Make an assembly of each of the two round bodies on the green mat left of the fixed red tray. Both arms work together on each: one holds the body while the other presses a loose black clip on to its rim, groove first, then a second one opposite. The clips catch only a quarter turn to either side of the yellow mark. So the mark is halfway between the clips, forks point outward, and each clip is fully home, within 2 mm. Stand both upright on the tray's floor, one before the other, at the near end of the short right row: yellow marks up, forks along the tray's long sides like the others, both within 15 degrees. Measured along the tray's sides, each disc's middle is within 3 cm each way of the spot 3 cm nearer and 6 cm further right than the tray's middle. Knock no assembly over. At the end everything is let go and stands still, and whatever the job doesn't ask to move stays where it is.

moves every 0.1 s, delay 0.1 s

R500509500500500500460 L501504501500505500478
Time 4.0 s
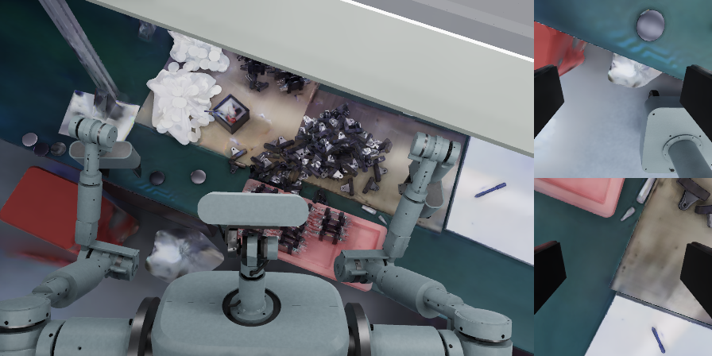C571 R604787332503600494502506600088e574772283 L397794356501600501600499499088e390773290

R500518501500500500460 L499510502500509500478
R501530511500499500461 L501521504500520501493
R503538521500498501479e517509488 L503530506500530501500
R505534534500497501493e526504502 L502534506499533501500
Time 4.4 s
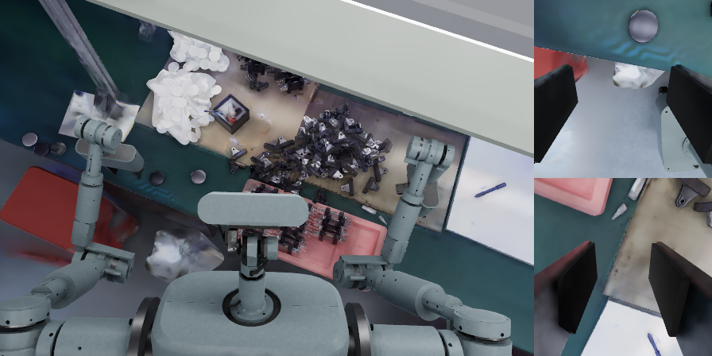C571 R605796336503600496501504600037e574773280 L399799358501600501597499474067e385773289

R508527547501496501500 L502534506499535501500
R509523551501496501500 L502534506500535502500
R509522552501496501500 L503535507500534501500
R507523548501496501500e526489522 L503533506499526501500
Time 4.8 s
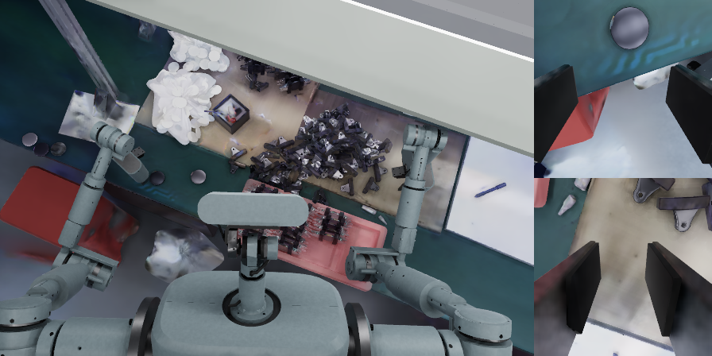C571 R608809356502600498496502600033e583772284 L402813362501600501569500428066e375771287

R505523544501497501500e526489520 L503530506499519501500
R501524527 L505527505500511501500
R493526513500499500500 L505524504500503501500e510505497
R492520504 L503517503e511505497
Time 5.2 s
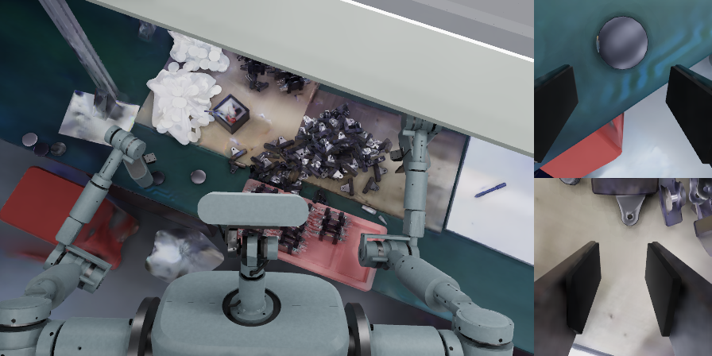C571 R610820371501600501493499600033e590769290 L406825365500600500549500413066e372770288

R494513499 L502511501
R497506499 L499506500
Re506501499 L498503500
Re507501499 L497502500
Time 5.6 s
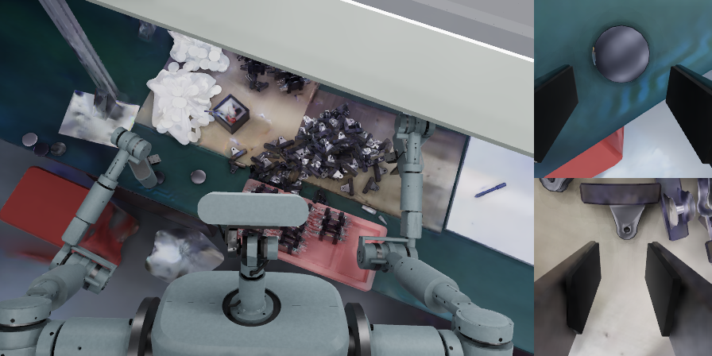C571 R607825372500600500492500600033e589769289 L407829365500600500548500413066e374771287

L497502499
L497502499
L497502500
L498501500
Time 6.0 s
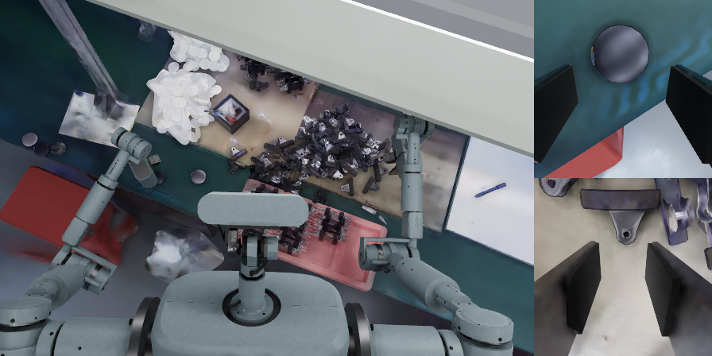C571 R607825372500600500492500600033e590769289 L407829365500600500548500412066e375771287

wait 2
R498504500 L501505501
R496508500 L502509502500502500500
R494512499500499500500 L504512502
R493514499 L505514503500502500500
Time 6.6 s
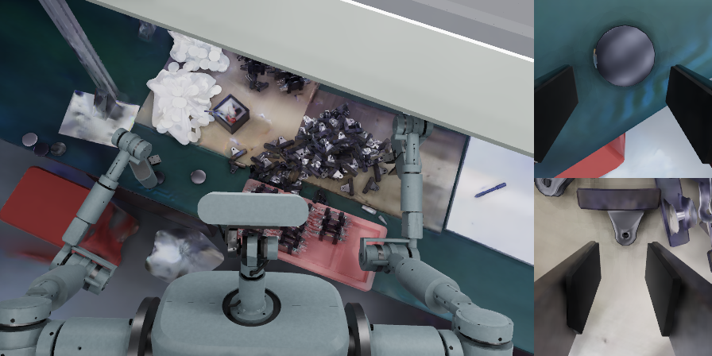C571 R606827372500600500492500600033e590770289 L407832366500600500548500412066e375772287

R493512499 L505513503
R494510499e507503496 L504511502
R496508499e509503496 L503508502e510503499
R499506499 L503506501e510503499
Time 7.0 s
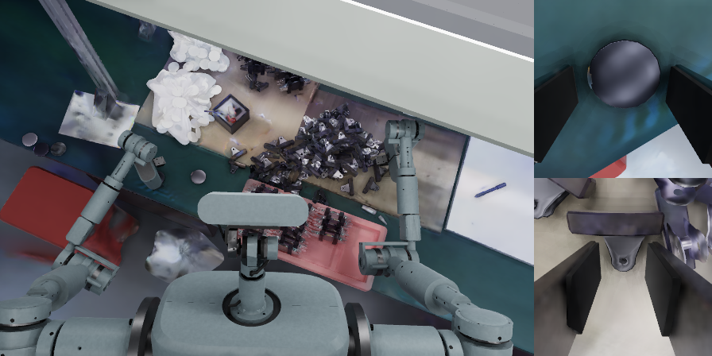C571 R603832372500600500491500600033e591771287 L409837367500600500546500411066e376772287

R499502500 L503503500
hold
hold
hold
R500500500500500500485 L500500500500500500460
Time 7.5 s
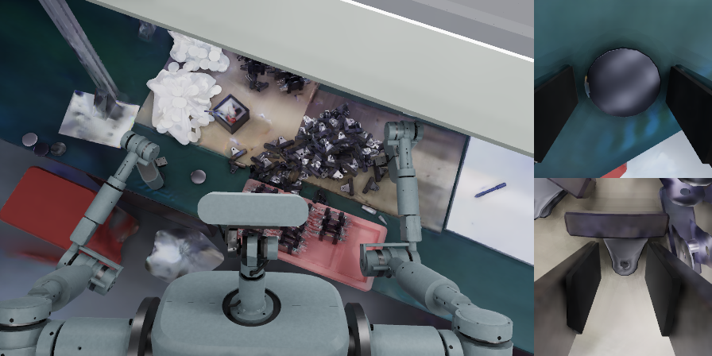C571 R603833372500600500491500600033e591771287 L410838367500600500546500411066e378773287

R500500500500500500485 L500500500500500500460
R500500500500500500494 L500500500500500500460
R500500500500500500495 L500500500500500500460
R500500500500500500495 L500500500500500500460
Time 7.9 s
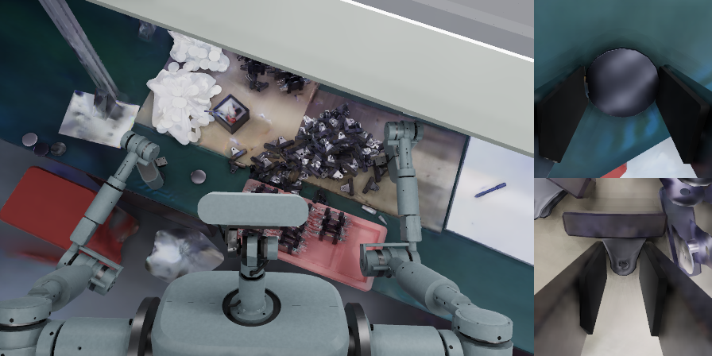C571 R603833372500600500491500600024e591771287 L410838367500600500546500411050e378773287

R500500500500500500505
hold
L500497500
L500493500
R500495499 L502480500500499499490
R500489499 L505467500500498498490
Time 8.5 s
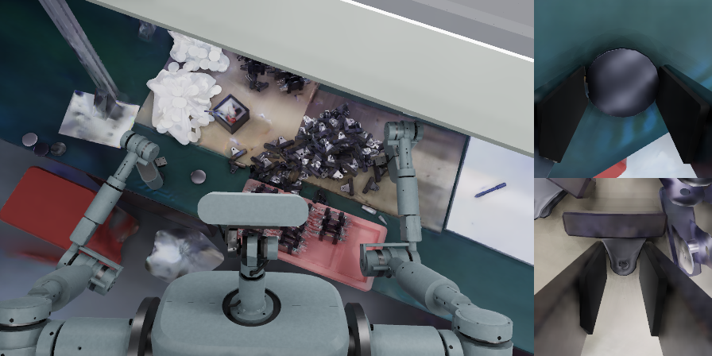C571 R603833372500600500491500600024e591771287 L410836367500600500546500411050e379773287

R499482498 L521467499500488493490
R499476496500500502500e506499501 L536472496499479487490
R490476494501500508500e505500500 L549478493496473483490e545510493
R484478491501501513500 L556482492494468481490e554511490
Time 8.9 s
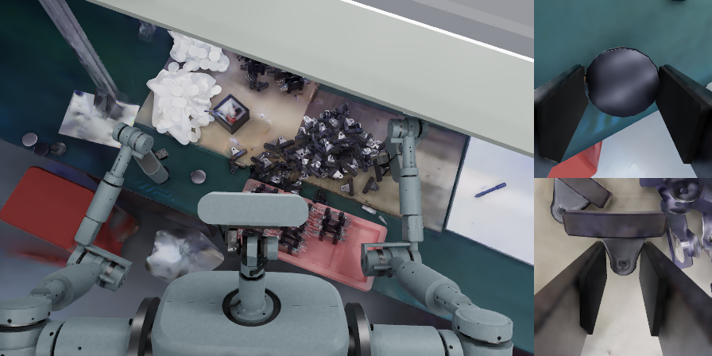C571 R601825370497600500491500600024e592771287 L420823366513599499565491424050e387774287

R474483488500502519500 L560483492491469480490
R468488486499502523500 L559483491489470479490
R463490484499502527500 L561482492487470479490
R461490483499503529500 L558483491484471480490e532501488
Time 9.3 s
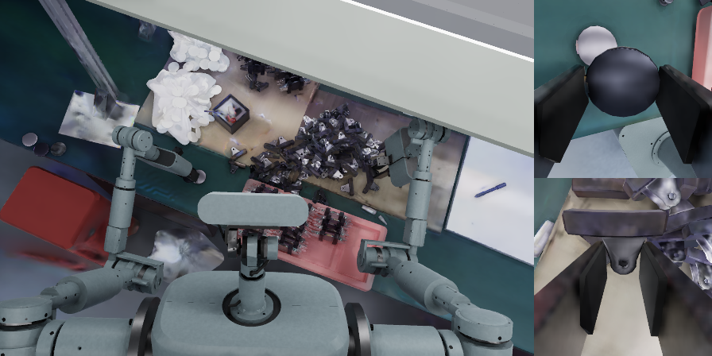C571 R589818364467594500494497600024e589771285 L445815361543590498585459467050e408776282

R463490482498503528500e494505489 L558482491482473480490e525500488
R464490483498503527500e496506488 L556482490480474481490
R463491482498502527500 L558481491478476480490
R462490481498502528500 L558482491476477479490e531496485
